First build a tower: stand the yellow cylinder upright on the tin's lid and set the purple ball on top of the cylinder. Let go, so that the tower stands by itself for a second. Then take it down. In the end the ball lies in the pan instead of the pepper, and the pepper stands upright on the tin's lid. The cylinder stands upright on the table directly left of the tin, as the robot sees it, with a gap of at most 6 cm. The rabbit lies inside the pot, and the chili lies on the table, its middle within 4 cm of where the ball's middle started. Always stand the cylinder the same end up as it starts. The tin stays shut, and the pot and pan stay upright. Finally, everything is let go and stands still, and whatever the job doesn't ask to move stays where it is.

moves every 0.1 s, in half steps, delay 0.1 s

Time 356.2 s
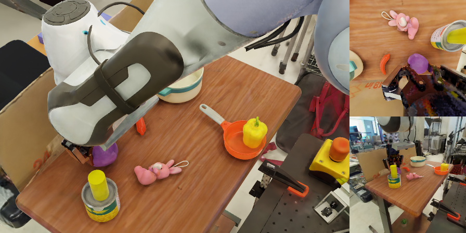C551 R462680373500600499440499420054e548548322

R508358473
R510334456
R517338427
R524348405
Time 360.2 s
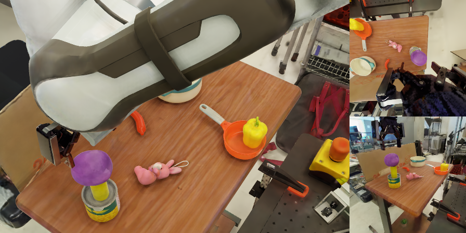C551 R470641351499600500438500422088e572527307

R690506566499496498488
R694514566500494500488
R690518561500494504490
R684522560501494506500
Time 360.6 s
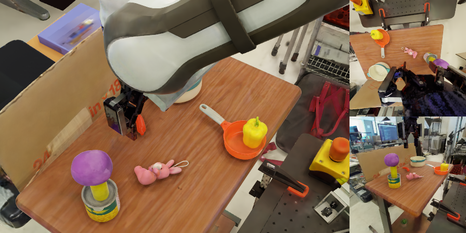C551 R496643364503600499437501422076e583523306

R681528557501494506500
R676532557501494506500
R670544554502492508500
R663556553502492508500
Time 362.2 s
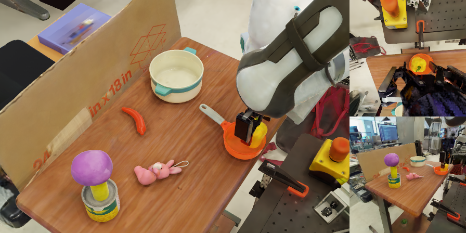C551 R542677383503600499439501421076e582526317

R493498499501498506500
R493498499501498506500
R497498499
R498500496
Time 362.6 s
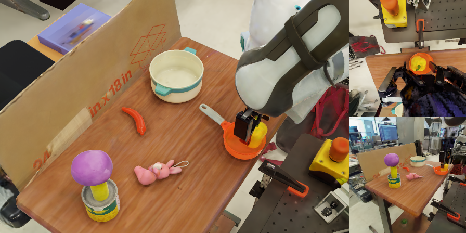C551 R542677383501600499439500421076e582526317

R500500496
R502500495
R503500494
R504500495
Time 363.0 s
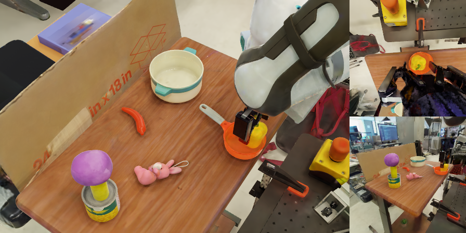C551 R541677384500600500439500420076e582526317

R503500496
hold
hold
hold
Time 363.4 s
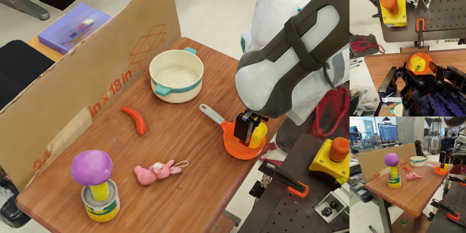C551 R541677383500600500440500420076e582526317

R501498502500500500460
R501498502500500500460
R501498502500500500460
R501498502500500500460
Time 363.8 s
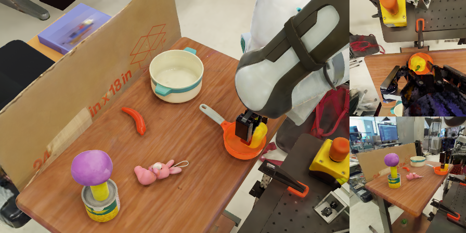C551 R542677383500600500440500420054e582526317

R500498500500500500460
R500498500500500500460
R502500499500500500460
R502500499500500500460
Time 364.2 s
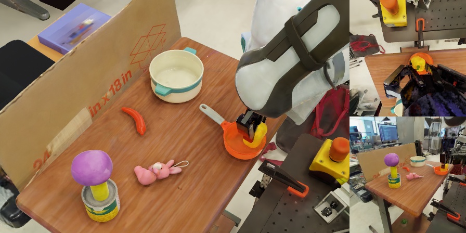C551 R542677383500600500439500420042e582526317

R501484497500500500460
R498470496
R484434483
R471404468
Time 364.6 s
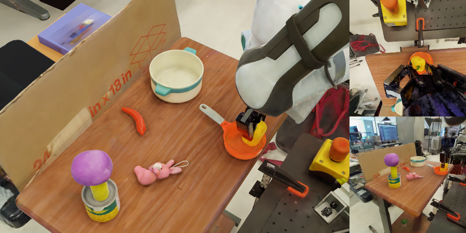C551 R540675383499600500440500420042e585525315

R440396435
R415400410
R391432386
R381464376502502495490
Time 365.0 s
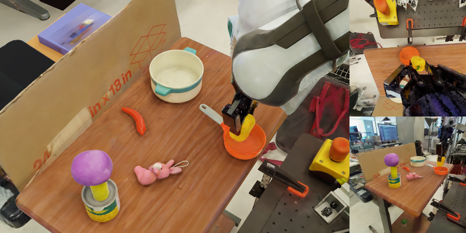C551 R528661373497600500441498420042e591522307

R380502374501502493490
R383528379501504490490
R391548395501504490490
R392562413502504492490
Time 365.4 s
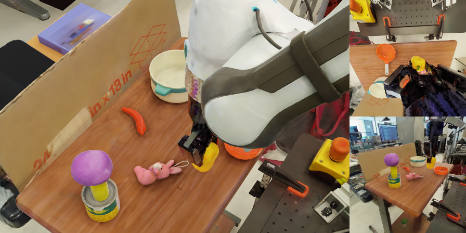C551 R510660352498600499441498419042e588522304

R404572440502504495490
R418580458502506495490
R441576479502506495490
R458570493500506496490
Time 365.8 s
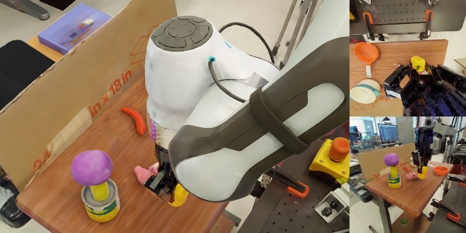C551 R500669342499600500441499419042e579524305

R471556502501506497490
R478546505
R480532504
R481520503
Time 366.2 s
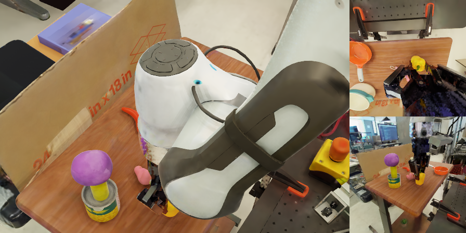C551 R498675342500600500441500419042e573527307

R483514502
R483512502
R485512501
R485512501
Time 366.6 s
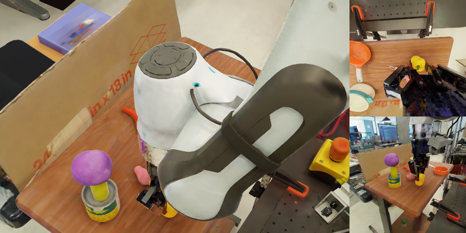C551 R498675343499600500441500420042e571527307

R487512500
R490510503
R496506505
R500502504
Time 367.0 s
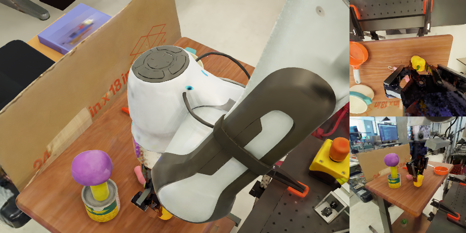C551 R496677342500600499439499421042e570528308

R503498505
R504496503
R503496501
R504496498
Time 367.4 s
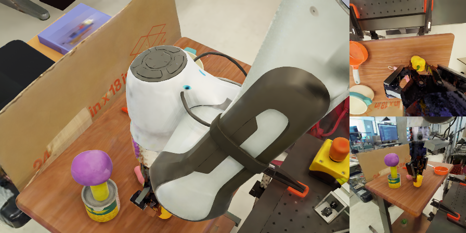C551 R496677343500600500439500421042e569528308

R504496498
R504496498
R504496498
R504496498
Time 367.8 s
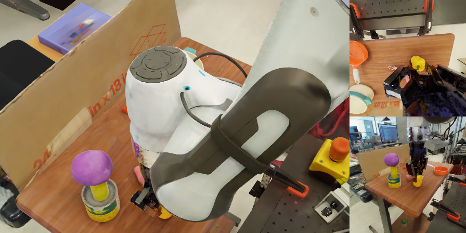C551 R496677343500600500439500421042e569528308

R504496498
R504498498500500500528
R504498498500500500528
R504500498500500500528
R504500498500500500521
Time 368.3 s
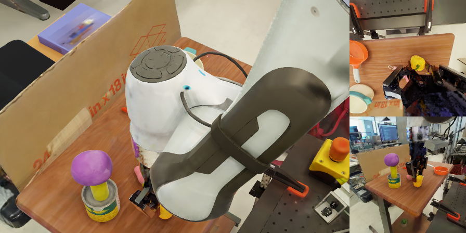C551 R495677343500600500439500421053e569528308

R504486498500500500512
R504470498
R501430497
R499394498
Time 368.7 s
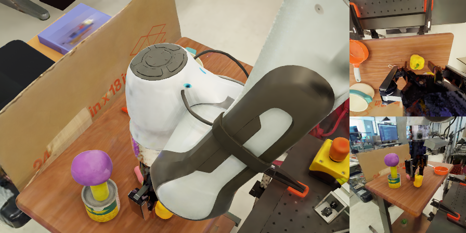C551 R495674343499600500439500421070e572527307

R479358500
R458336502
R427332503499498498518
R404340504498498496518
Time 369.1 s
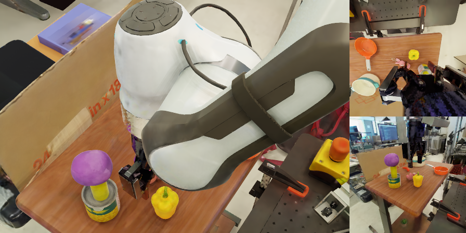C551 R491653344498600501439500421073e581523303

R389376505498498496516
R377410507497500495507
R387476509497500495500
R396532509496500493500
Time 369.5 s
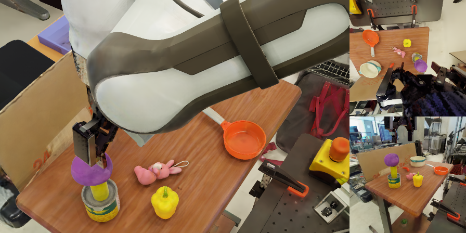C551 R477633345496600502439499421088e581523302

R421584509495500491500
R441614504495498491500
R456610503497498495500
R463596504
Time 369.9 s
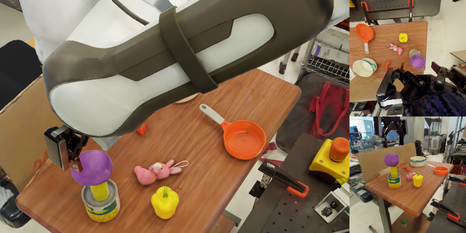C551 R470644345500600500439500421088e572527306

R470570503
R473550501
R475532500
R478520501
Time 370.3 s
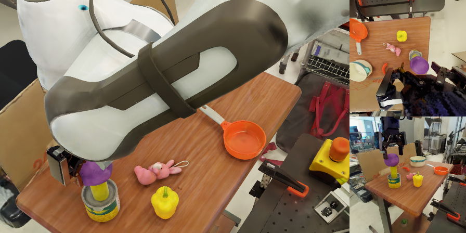C551 R469652346500600500439500421088e567529308

R479514500
R479514500
R479514500
R479514500
R481512499
R487512500
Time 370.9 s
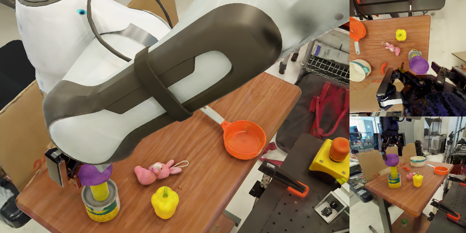C551 R467653346500600500440500420088e565530308

R492508502
R496502502
hold
R503496501
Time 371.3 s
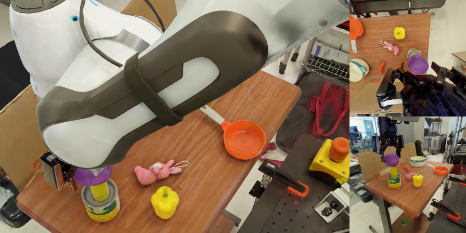C551 R466655346500600500440500420088e564531308

R504496500
R504498500
R504498500
R504498500
R504498498
R504498495
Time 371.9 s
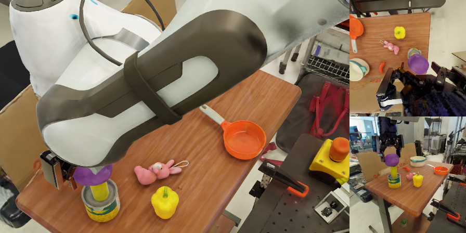C551 R466654346500600500440500420088e564531308

R504498495
R504498495
R504498498
R504498498
R504498498
R504498498500500500460
R505498497499500498460
R505500497499500498460
R505500497499500498460
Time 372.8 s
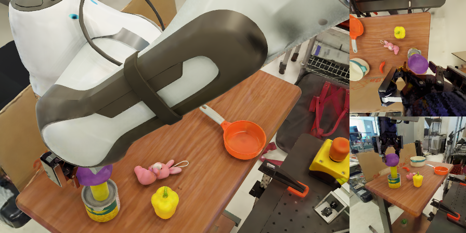C551 R466654346500600500440500420066e564531308

R505500497499500498460
R505502497499500498460
R505502497499500498460
R504502498499500498460
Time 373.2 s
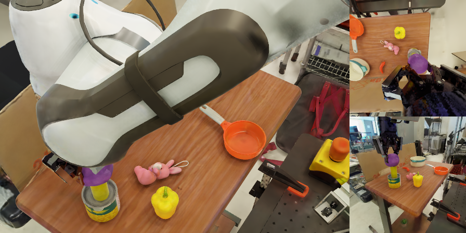C551 R466654346500600500440500420054e564531308

R504486500500500500460
R504468500
R525434512
R545402524
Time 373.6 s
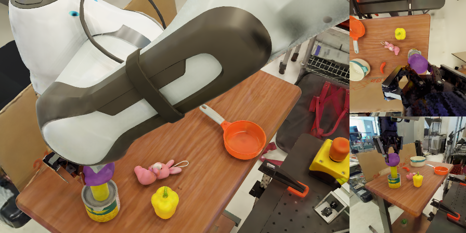C551 R467652346501600500440500420054e567529307

R589402547
R626412566
R659450580
R675480585
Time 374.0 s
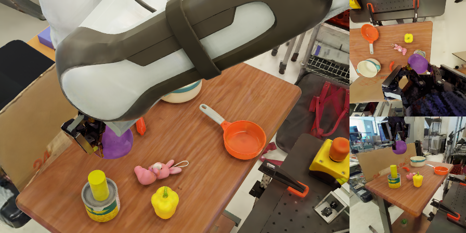C551 R481639354501600500439501421054e578525305

R679512583
R673530582
R662546581503496505490
R656556584506496506490
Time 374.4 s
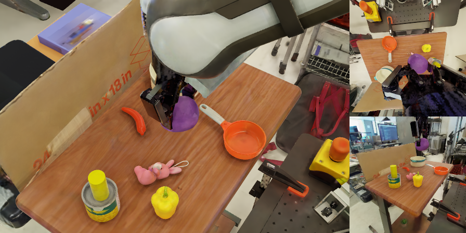C551 R505641365503600497438500422054e590521304

R648574584507496505490
R640586583509494504490
R612608574508494502490
R584624564510492501490
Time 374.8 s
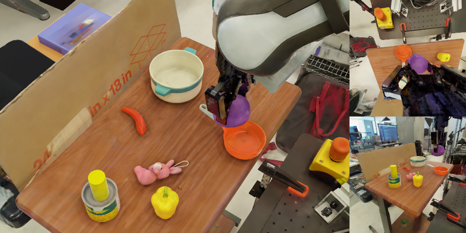C551 R529652375501600496437497422054e595521305

R544626549509492500490
R516624539507494501490
R496602531507494501490
R489580531505496502490
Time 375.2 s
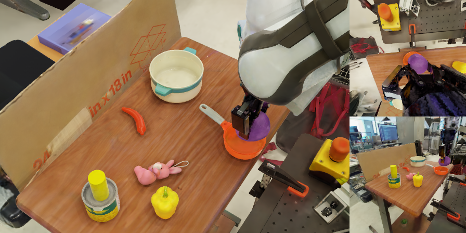C551 R539671378501600497438498422054e588523312

R486556528505496502490
R481538528506496503490
R479522529506494503490
R479512529506494503490
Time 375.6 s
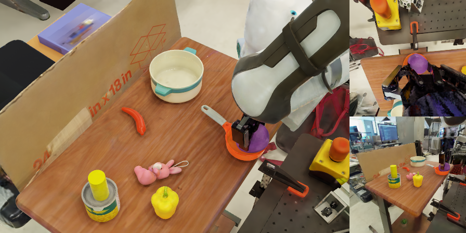C551 R540678378502600497438499422054e582526316

R479506529506496503490
R479504529506496503490
R479504529506496503490
R479504529506496503490
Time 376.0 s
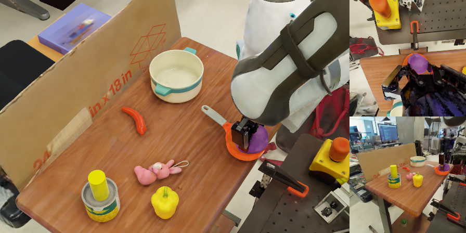C551 R539678379502600498438499421054e581526316

R484506525504496503490
R490506519
R497506511
R500502504
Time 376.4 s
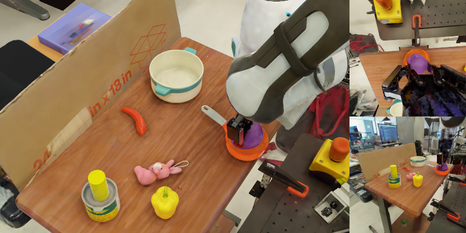C551 R537679382500600500440500420054e580527318

hold
R500498496
R500496496
R500496496
R501496497
R501496497
R501496497
R501496497
R501496497
R501498497500500500535
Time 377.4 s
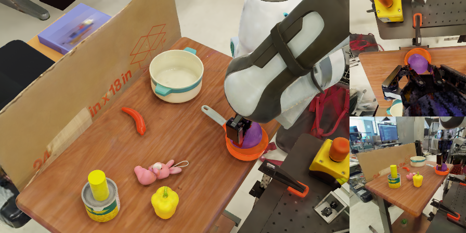C551 R537679382500600500440500420054e579527318

R501498497500500500535
R501498497500500500535
R501500497500500500527
R502482495500500500518
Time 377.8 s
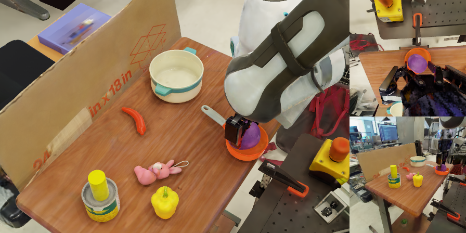C551 R537679383500600500440500420074e579527318

R502466495500500500509
R483430484500488500500
R467400472499476498500
R440386455498458496500
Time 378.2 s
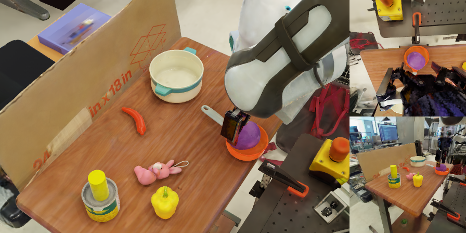C551 R534673382499600500443499418088e583525315

R416382445500444496500
R400392440500434496500
R394406439502430495500
R393420444502426495500
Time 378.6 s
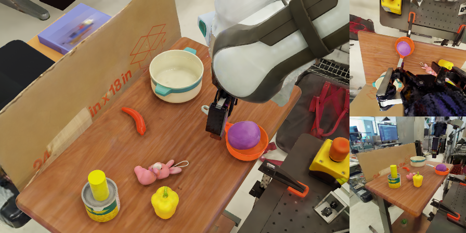C551 R519656372497600500469499405088e590522307

R393428449502426492500
R392434451502424492470
R388436452502424492470
R386442452502424492473
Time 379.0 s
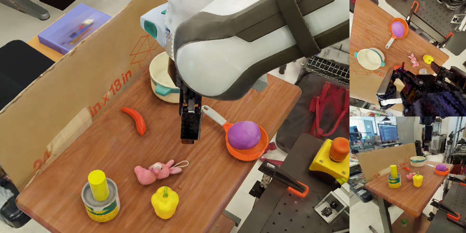C551 R504646363496600499502500400081e590521303

R381448453502424492482
R377462453502422492492
R371474454501422490500
R373504457501426490500
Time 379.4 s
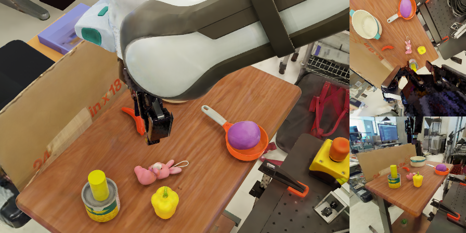C551 R487636353496600500540502408058e586522302

R373528459501428490500
R399582473501444490500
R423624484501458490500
R451648501502474492500
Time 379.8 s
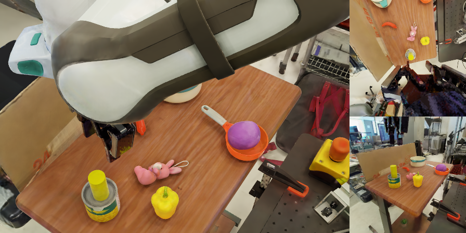C551 R472638344497600499568501427058e576525304

R466652514503486494500
R476628520503492496500
R483602518504496498500
R484572517
